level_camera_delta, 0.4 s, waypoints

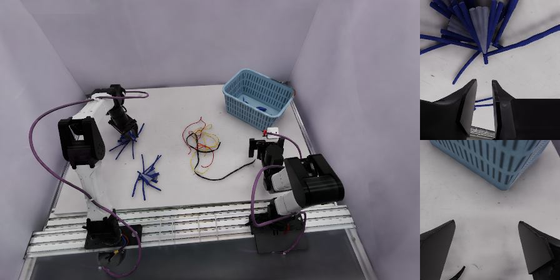R 226 797 528, 3 22 97, 100 -8 -1, 86. L -366 803 576, -3 100 5, 65 -2 76, 23. Camera 864, -1 82 57, 100 1 0

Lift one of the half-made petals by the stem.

R500500500 L498502509492495498501
